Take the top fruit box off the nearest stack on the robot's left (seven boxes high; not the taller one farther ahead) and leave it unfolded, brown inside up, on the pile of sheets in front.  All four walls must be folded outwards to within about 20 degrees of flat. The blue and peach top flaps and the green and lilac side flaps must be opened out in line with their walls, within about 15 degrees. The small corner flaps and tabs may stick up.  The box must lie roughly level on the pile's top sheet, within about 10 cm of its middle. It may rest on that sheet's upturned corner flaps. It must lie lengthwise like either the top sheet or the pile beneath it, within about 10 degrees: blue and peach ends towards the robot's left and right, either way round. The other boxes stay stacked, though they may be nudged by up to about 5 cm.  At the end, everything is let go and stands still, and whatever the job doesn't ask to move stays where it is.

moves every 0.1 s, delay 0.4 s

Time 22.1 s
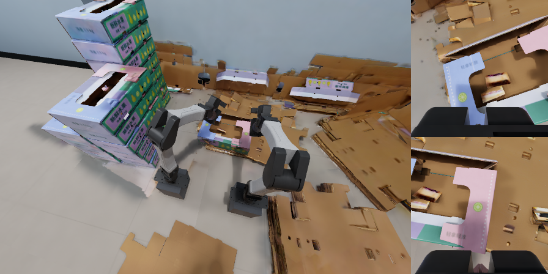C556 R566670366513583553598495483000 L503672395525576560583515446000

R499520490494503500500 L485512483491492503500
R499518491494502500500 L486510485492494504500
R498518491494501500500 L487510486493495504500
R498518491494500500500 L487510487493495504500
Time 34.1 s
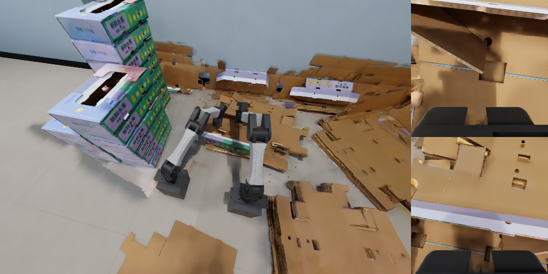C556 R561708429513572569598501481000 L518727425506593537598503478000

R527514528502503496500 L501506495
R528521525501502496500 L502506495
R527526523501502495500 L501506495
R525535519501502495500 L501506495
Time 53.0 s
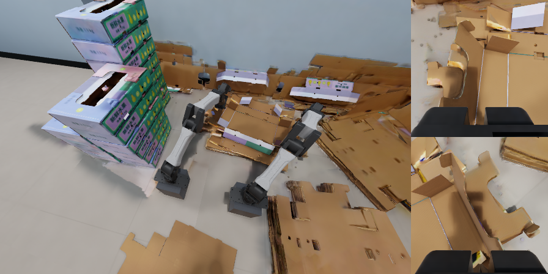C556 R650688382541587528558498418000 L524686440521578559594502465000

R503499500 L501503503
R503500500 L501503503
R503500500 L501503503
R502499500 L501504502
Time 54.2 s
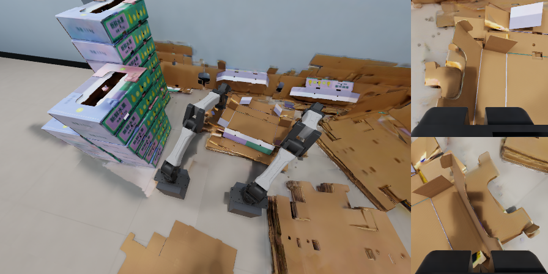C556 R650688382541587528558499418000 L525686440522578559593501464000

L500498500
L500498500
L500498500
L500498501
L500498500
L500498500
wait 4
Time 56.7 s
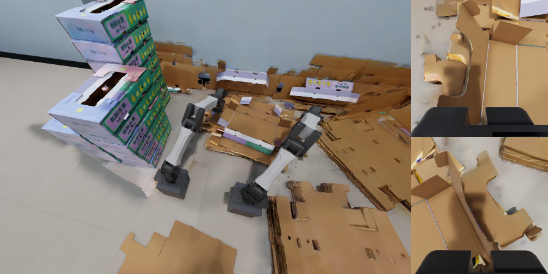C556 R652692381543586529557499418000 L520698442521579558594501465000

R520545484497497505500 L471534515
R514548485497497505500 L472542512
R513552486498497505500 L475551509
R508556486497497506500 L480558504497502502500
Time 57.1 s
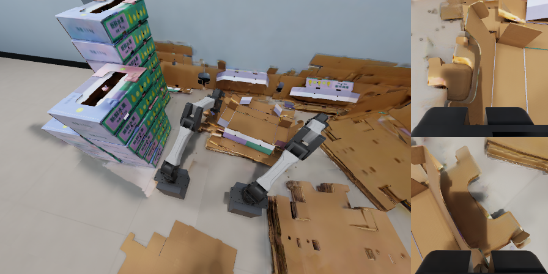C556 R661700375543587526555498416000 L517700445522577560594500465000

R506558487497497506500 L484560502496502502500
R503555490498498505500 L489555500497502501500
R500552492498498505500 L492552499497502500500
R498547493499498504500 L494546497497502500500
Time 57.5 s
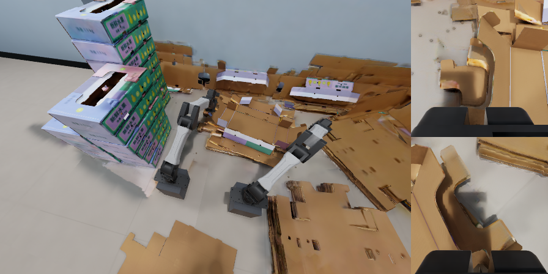C556 R670708371543586526555498416000 L507706452522576562594500466000

R498544494499498504500 L494541498
R497539494499498504500 L494535498
R495537492498498505500 L494531497497500501500
R494534492498498505500 L495527496497500501500
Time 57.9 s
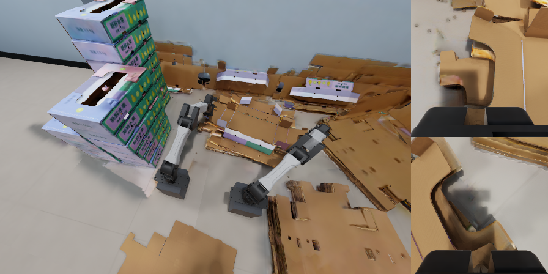C556 R673718369542587525555497417000 L504717453522576561594501465000

R493530492498499505500 L495523496497500501500
R493527493498499505500 L496521496497500501500
R493527493498499505500 L496520496497500501500
R493527492498499505500 L495521495497500501500
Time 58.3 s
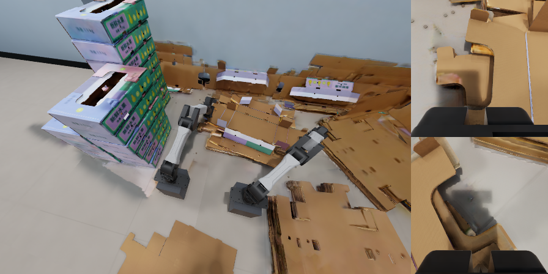C556 R674722369542587526556498417000 L503722454523576561593500464000

R492528492498499505500 L495521495497500501500
R491526492497499505500 L496519495497500501500
R492519493498499504500 L496514496497500501500
R494510495499499503500 L496509496497500501500
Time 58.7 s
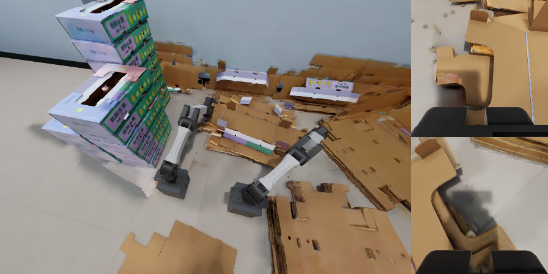C556 R674723370543587526556498417000 L503723454523576561593500464000

R495507496 L497508496
R495507496 L497507496
R495507496 L497507496
R495507497 L497506496
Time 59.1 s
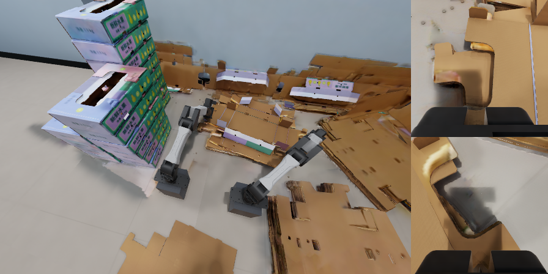C556 R674728368540588526556499417000 L503726454523576561593500464000

R495506497 L497506496
R495506497 L497506496
R495506497 L497505496
R496506497 L497505496
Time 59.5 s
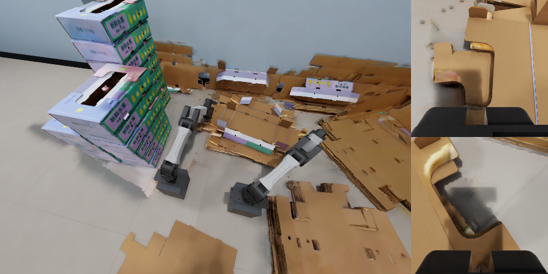C556 R674728368540588527557499418000 L503726454523576560593500464000

R496505497 L497505496
R496505497 L497505496
R496505497 L497505496
R496505497 L497505496
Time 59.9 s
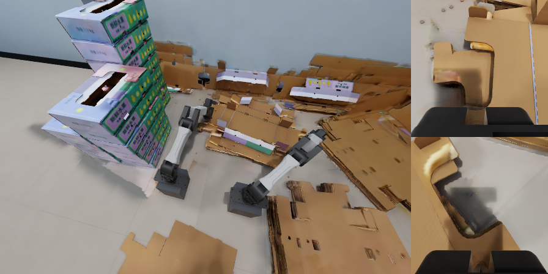C556 R674728368540588527557499418000 L503726454523576560593500464000

R496505497 L498505496
R496504497 L497505496
R496504497 L498505496
R496504497 L498505496
R496504497 L498505496
R496504497 L498504496
R496503497 L498504496
R496503497 L498504496
R496503497 L498504496
R496503497 L498504496
R496503497 L498504496
R496503497 L498504496
R497500498 L499501498
R498496499499500500500 L499497499500500500500
R501484500500500499500 L500485501501500500500
R503473502501500498500 L500474504503500499500
R501452500501500497500 L498454505503500499500
R499431499502500496500 L496433505504500498500
R491409496502500496500 L493412501504500499500
R492386499504499494500 L494391502506500498500
R488371508506496490500 L507375497509502496514
R483364515508494488500 L519365491512503495513
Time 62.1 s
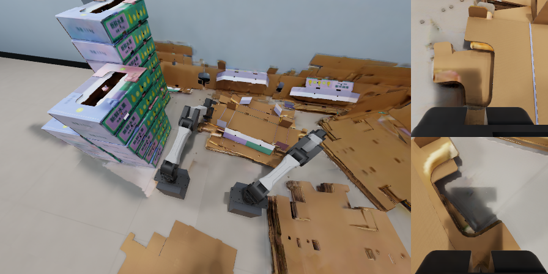C556 R673728368540588527557499418000 L503726454523576560593500464000

R466379520507491489500 L530369474512504495526
R450399526506488491500 L537379461510505496512
R437426535505485493500 L543391449507506496524
R432443540505484493500 L542399445506504497513
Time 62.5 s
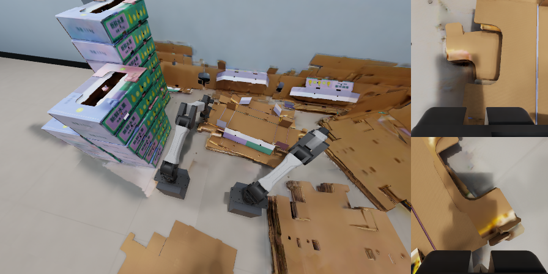C556 R661714360529594519557499418000 L495716444517586548594501465008

R434451544506485492500 L537404443505502497523
R437451546508486491500 L532404442505500497513
R441448550511487490500 L528407448506499496520
R443447552513489490500 L526412452506499495509
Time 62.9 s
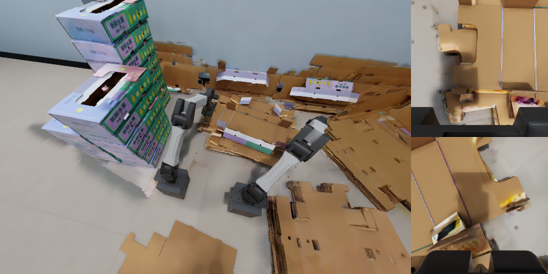C556 R642697363524595520567499426000 L501695427518589542591501458040

R448453555514491490500 L521423467508498493510
R451460556514492491500 L518431481510497492500
R460474558514495491500 L517437498514496490500
R467487561514497492500 L518438508517496488500
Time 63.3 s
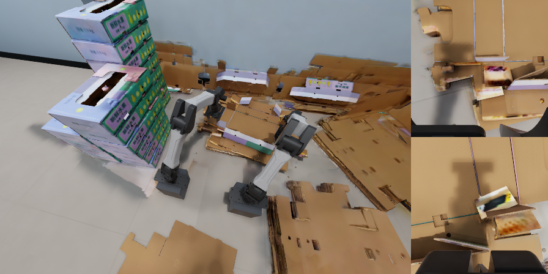C556 R614698372515597518581499441000 L509680406515594532588502453067

R474501564514499492500 L518439515519496487500
R479512568514500493500 L520438517519497486500
R487513563516501492500 L521439518520498485500
R493509559519501492500 L522439519520498485500
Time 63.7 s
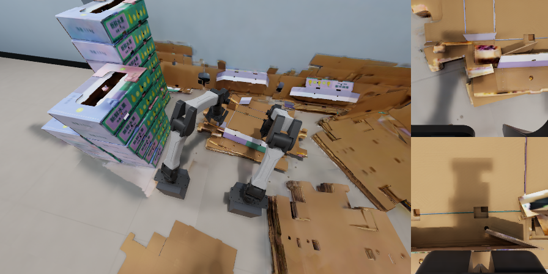C556 R593698382512597520588499453000 L509677395509597523588503452071

R492513547518501496500 L521442517519498486500
R490519534514501498500 L519452516517499487500
R488510519512501498500 L513467513513499490500
R492491520515501497500 L507483510508500494500
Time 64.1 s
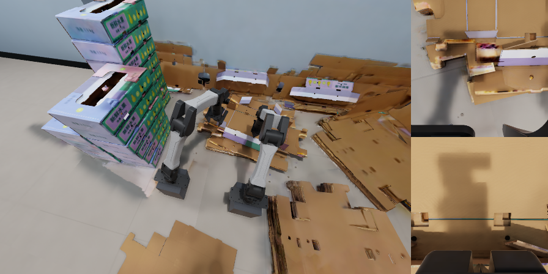C556 R586708390515597518589495456000 L509675395509597524588504453071

R493474521523501494500 L503496506503500498500
R489471513525501492500 L501503502
R486468506529500490500 L499504500
R488461511534500487500 L499505500
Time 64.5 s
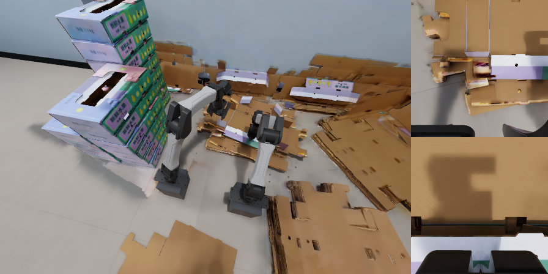C556 R583720390516597519590494456000 L513662398519591538589501455071

R492457520536501486500 L499504500
R498449535539502486500 L499504500
R502446548540502487500 L499504500
R501448549537503489500 L499504500
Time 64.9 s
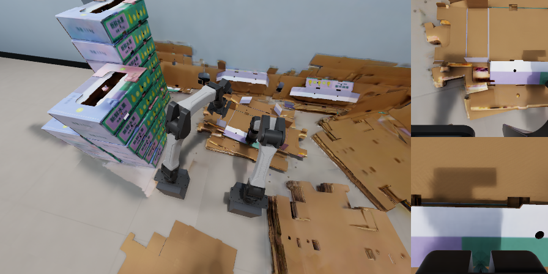C556 R577723378518595526590495456000 L514661399520589540589500455071

R499456543532503492500 L500504500
R497463537528503493500 L500504500
R497471535526503494500 L500504499
R498476538526503495500 L500504500
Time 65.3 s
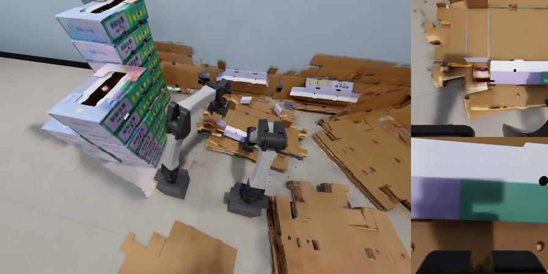C556 R572725366523591534590493458000 L514661399520589540589500455071

R500480545526503495500 L500504499
R501486548525503496500 L499503499
R502489548523502496500
R503488546521502496500
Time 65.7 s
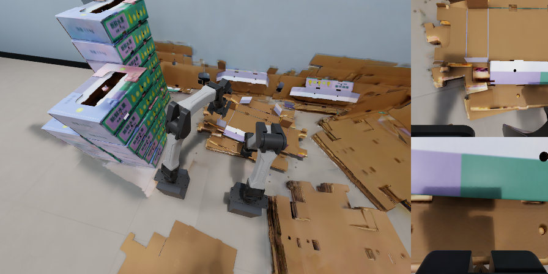C556 R569728359526589538590492457000 L514661399520589540589500455071

R503484546520502497500
R503484546519502498500
R503479548519502498500
R503475550520501498500
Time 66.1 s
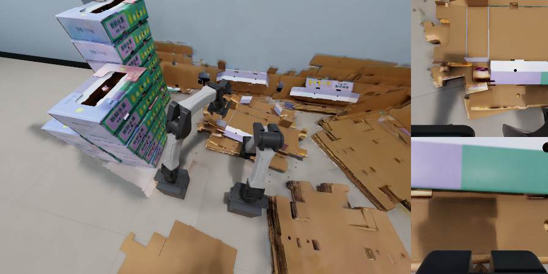C556 R568732359528586543590493456000 L514661399520590540589500455071

R504464555523501498500
R506452560525501498500
R507433558527501498500
R508415556528501497500
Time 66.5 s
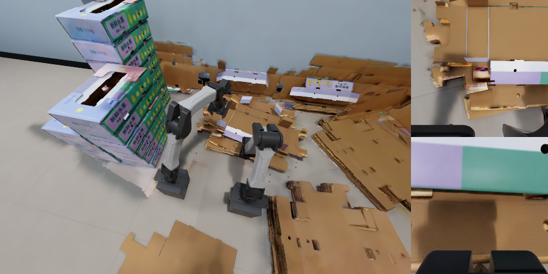C556 R568732359529585544590492456000 L514661399520590540589500455071

R512397548526501498500
R515390533522501498500
R527399514513500500514
R536411500506499501512
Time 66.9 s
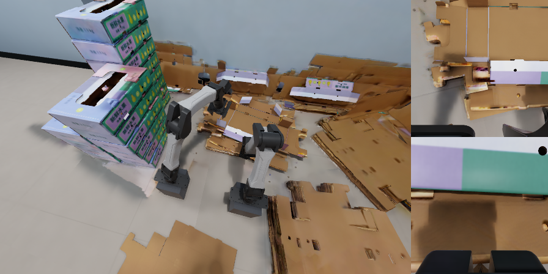C556 R568729360529583547590493456000 L514661399520590540589500455071

R549420492500498502526
R556422489499497502512
R558422487499494502524
R558421486499493502513
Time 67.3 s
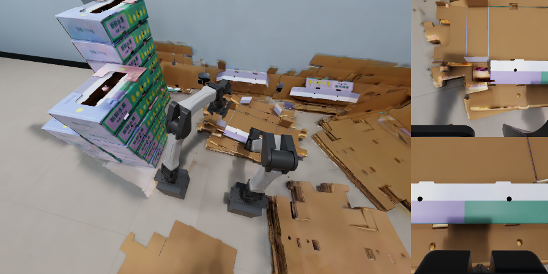C556 R574705363531577556588499453008 L514661399520590540589500455071

R558421484498492501525
R559421484498491501513
R554431484497491500521
R547440482496492501509
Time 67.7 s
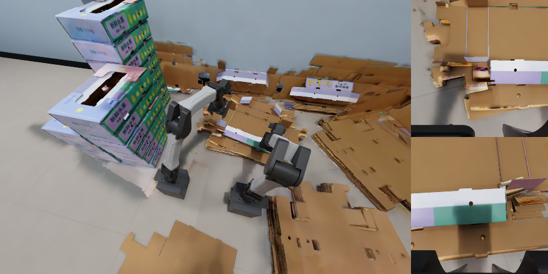C556 R594691355528584546585499448039 L514661399520590540589500455071

R530451486498492500511
R521456492500493498500
R510463500503494496500
R508466506505495494500
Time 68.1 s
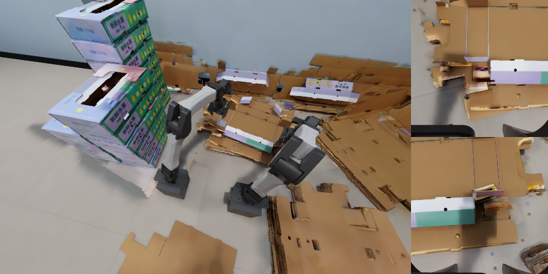C556 R615674348523589539586500449067 L514662399520590540589500455071

R509467510507497492500
R512467512509498490500
R515465514510499489500
R516465515510499489500
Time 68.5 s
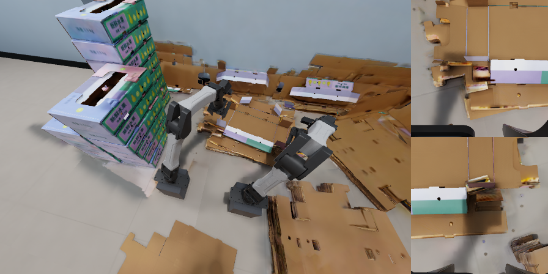C556 R619670342515593533588503453071 L514662399519590539589501455071

R515467514509499489500
R511473510508500491500
R506481506506500493500
R504487504504500495500
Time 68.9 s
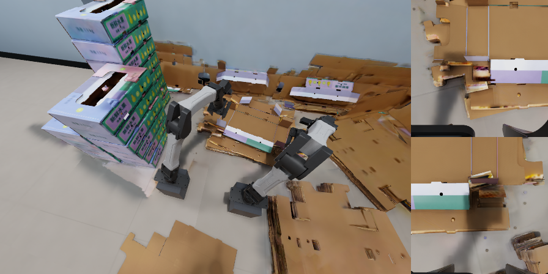C556 R618670342513594532589504454071 L514662399519590539589501455071

R504493504503500497500
R503498503
R502500502
hold
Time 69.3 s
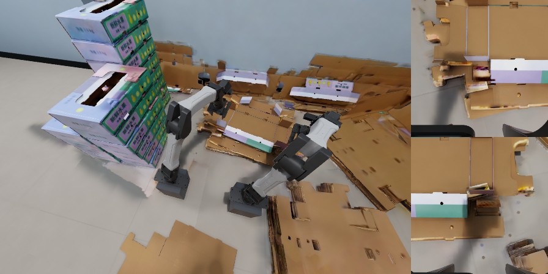C556 R621664344518591537589501455071 L514662399519590539589501455071

hold
hold
hold
hold
